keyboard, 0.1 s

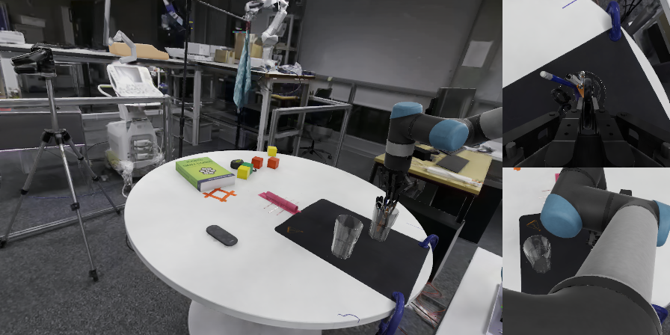R 514 368 793, 20 98 7, 33 0 -94, 8. Camera 548, 4 38 92, 99 -11 0

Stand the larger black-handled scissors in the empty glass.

> a1 r6 x8
